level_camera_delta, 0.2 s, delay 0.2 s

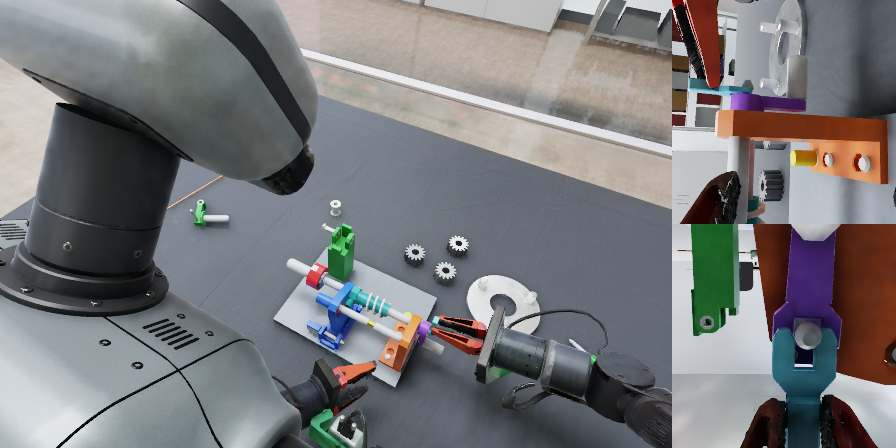R 168 571 284, -84 25 48, -49 -1 -87, 11. L 41 603 217, 85 30 44, -17 94 -31, 51. Camera 696, 0 76 66, 100 0 0

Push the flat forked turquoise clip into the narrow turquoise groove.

R500509499500500500489 L500500500500500500499
